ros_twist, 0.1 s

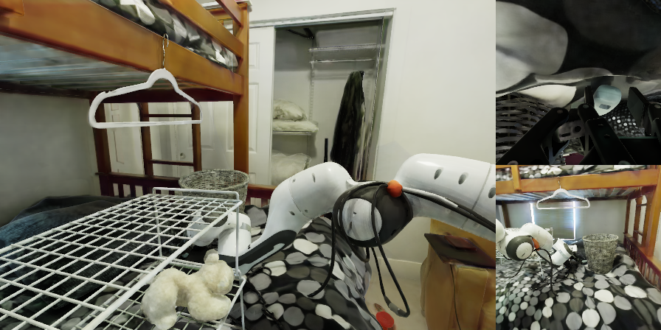R 855 336 129, 71 7 -70, -1 100 9, 39. Camera 57 539 628, 84 -50 -21, -51 -86 1

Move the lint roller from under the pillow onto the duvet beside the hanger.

twist: {linear: {x: 0.003, y: -0.001, z: -0.005}, angular: {x: 0.00, y: 0.00, z: 0.00}}
gripper: {position: 0.039}
